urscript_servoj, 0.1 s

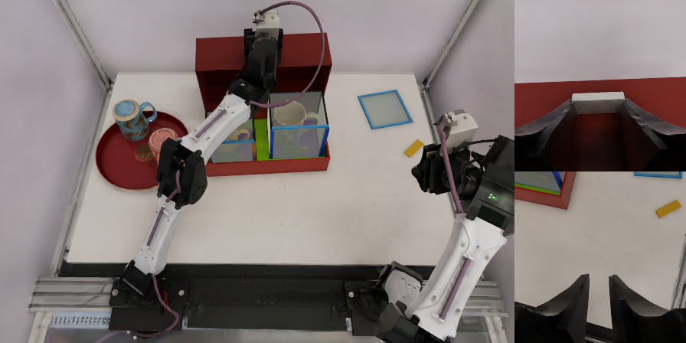R joints -31 53 76 -69 -36 -32, 212 -333 307, 79 22 -57, 27 -96 1, 22. L joints -34 138 133 6 -36 1, 620 13 295, 100 3 -4, 3 -100 -1, 44. Camera -174 9 981, 49 2 -87, 1 -100 -1
servoj([-0.5474, 0.9185, 1.3307, -1.2073, -0.6352, -0.5636]) # right
rq_move(191) # right
servoj([-0.5867, 2.4168, 2.3233, 0.1015, -0.6323, 0.0213]) # left
rq_move(125) # left

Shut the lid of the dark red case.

rq_move(189) # right
servoj([-0.6489, 2.2250, 2.0958, 0.1321, -0.7480, -0.0063]) # left
rq_move(255) # left
